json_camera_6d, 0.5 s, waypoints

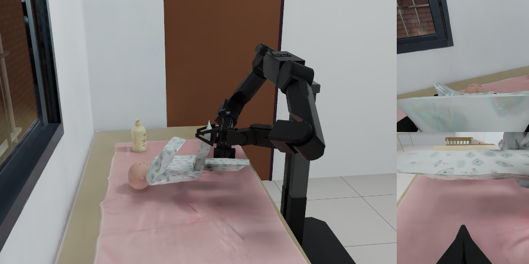R 120 153 1859, -3 57 -82, -100 -1 2, 0. L 3 5 1626, -99 -9 5, 7 -24 97, 69. Camera 832, 0 -94 -34
{"right": {"position": [0.120, 0.153, 1.859], "rotation": [-0.004, -0.820, -0.572, -1.000, -0.012, 0.024], "gripper": 0.000}, "left": {"position": [0.003, 0.005, 1.626], "rotation": [0.074, -0.968, -0.241, 0.070, -0.236, 0.969], "gripper": 0.069}}

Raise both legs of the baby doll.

{"right": {"position": [0.118, 0.178, 1.801], "rotation": [-0.004, -0.818, -0.575, -1.000, -0.013, 0.025], "gripper": 0.000}, "left": {"position": [0.003, 0.005, 1.626], "rotation": [0.074, -0.968, -0.241, 0.069, -0.236, 0.969], "gripper": 0.030}}
